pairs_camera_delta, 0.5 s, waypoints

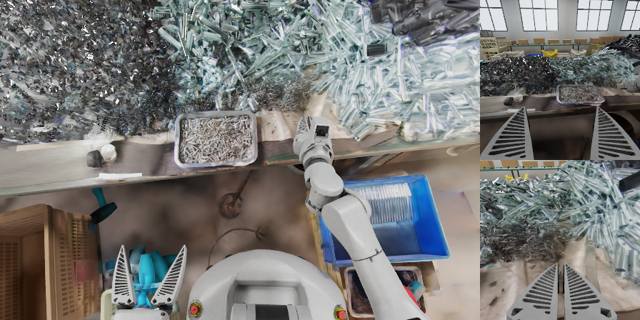R 215 -129 873, 8 -60 79, 100 7 -4, 9. L -185 196 585, 0 -78 63, 100 -1 -1, 119. Camera 796, -2 -30 -95

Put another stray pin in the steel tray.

R: position x=+0 y=+2 z=+6 rotation rx=+0.0 ry=-0.1 rz=-0.1 grip=+1
